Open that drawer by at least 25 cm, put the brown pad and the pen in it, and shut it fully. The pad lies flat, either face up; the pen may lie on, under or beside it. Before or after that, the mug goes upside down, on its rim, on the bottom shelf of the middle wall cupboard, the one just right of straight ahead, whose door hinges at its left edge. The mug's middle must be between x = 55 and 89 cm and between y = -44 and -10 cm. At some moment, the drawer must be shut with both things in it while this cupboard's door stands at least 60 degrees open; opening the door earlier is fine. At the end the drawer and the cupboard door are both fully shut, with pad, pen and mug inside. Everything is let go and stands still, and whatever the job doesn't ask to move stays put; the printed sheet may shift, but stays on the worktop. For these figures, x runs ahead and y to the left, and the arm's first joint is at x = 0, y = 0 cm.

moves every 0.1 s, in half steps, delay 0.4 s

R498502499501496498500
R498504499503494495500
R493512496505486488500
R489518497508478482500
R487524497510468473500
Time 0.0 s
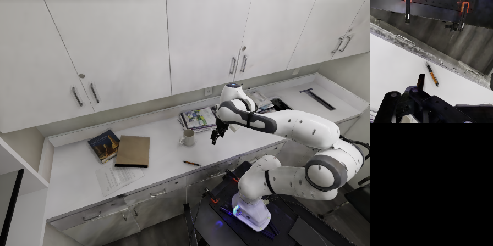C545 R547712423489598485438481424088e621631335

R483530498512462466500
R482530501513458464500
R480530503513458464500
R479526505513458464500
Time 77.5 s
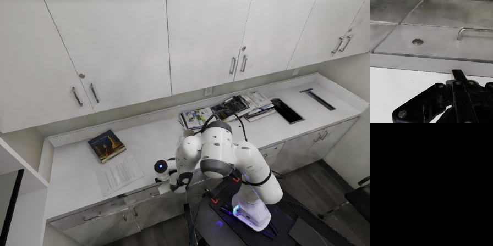C545 R469792409498595530409510460002e533641360

R603362517483484504500
R602366520485484506509
R602368522489486507500
R600370522492486508508
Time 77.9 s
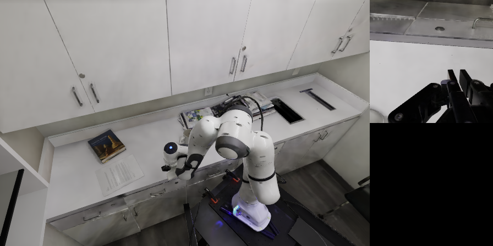C545 R479779418495597523409506458013e548630369

R599372524497486511500
R597374525499486513508
R595376525503488514500
R595376525507490513507
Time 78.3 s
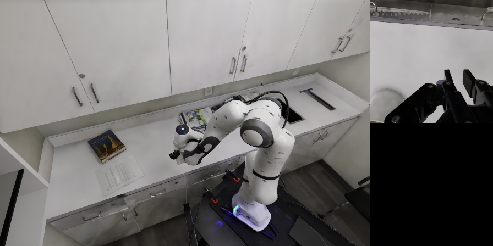C545 R491761428492598518410501456022e572621374

R594378528512490514500
R592380530514492515500
R590382531518492514500
R589382533520494514500
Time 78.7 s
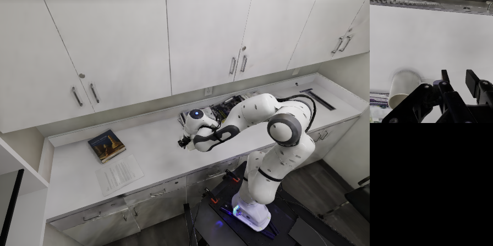C545 R503743438487597518411496455030e596620373

R589384533523496511500
R587386534525496510500
R585386536527498510500
R584384539529500507500
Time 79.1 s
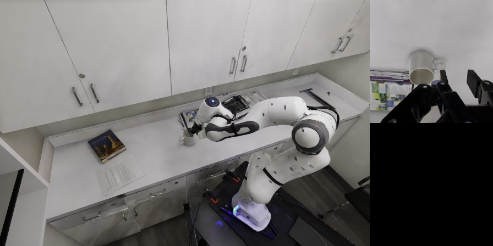C545 R517724450479594525411492456034e618624364

R585382541530502505500
R585380542530504503500
R583380543532504502500
R583382543531506500500
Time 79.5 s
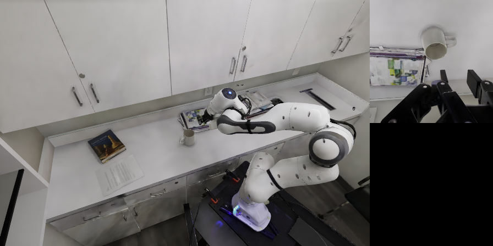C545 R529707460472589537410489457034e631631354

R583382543531506498500
R581382543531508498500
R580380546531508498500
R578380546530508497500
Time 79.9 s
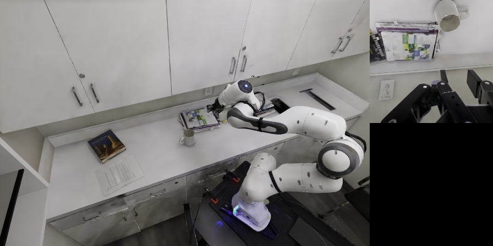C545 R542690470469581550408489461034e637637346

R576380547530508497500
R574380549530508497500
R575382551532510496500
R575382553532510494500
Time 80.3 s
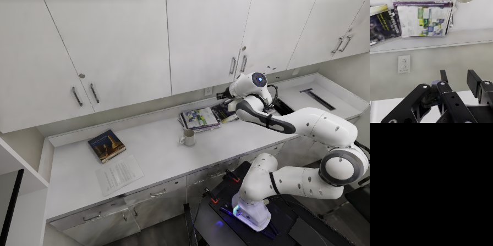C545 R555672479471573562406491467034e638639340

R576382555529510493500
R567392553527510491500
R556402552524510490500
R539426540518506489500
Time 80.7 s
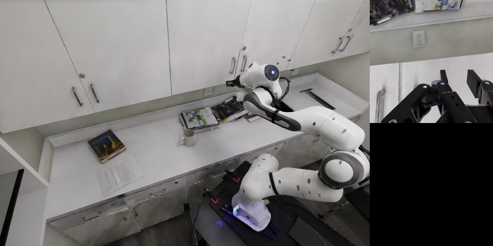C545 R566657486474564572404493472034e638640338

R524446529514504488500
R508466516510502489500
R498478509508500490500
R492488502506498490500
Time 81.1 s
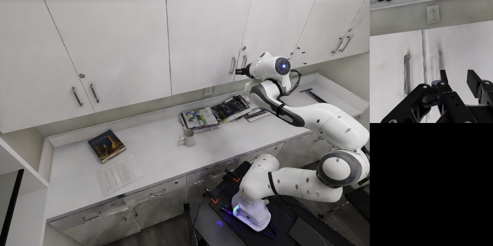C545 R579641494479554581403495478034e636639337

R491490498506498490500
R491492496506498490500
R493492496504498493500
R492494494504498493500e501502498
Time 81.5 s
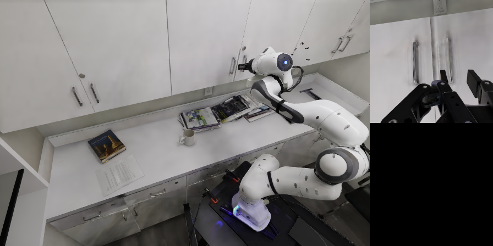C545 R583635498482551584402496481034e634637339

R492496494503498495500
R495498495
R497500495
R497502497
